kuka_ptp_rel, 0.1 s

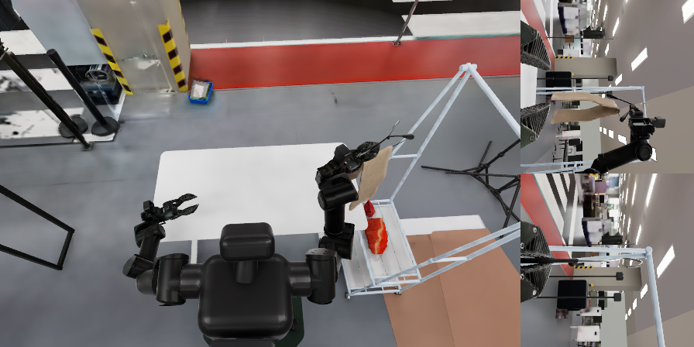R joints -32 -21 -8 -136 -35 70 -79, 476 -502 568, 47 -88 9, -88 -48 1, 5. L joints -14 38 -17 -55 63 -28 -95, 416 258 227, 23 -94 27, -97 -24 -1, 40. Camera -141 -40 1411, 51 -1 -86, -2 -100 0

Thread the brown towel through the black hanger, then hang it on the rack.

R: PTP_REL {A1 -1.08, A2 0.80, A3 -0.83, A4 1.06, A5 4.37, A6 1.08, A7 3.26}
R: GRIP(0.0)
L: PTP_REL {A1 0.06, A2 -0.12, A3 0.31, A4 -0.10, A5 -0.28, A6 0.15, A7 0.05}
L: GRIP(40.4)
